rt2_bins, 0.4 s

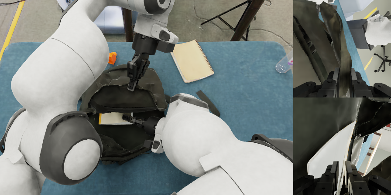R 463 69 47, 38 84 -39, -11 46 88, 9. L 508 34 265, -70 29 -65, -55 35 76, 11. Camera 210 -9 852, 39 0 -92, 0 -100 0

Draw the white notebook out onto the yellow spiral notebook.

0 118 126 131 144 160 121 255 128 128 128 128 128 128 255
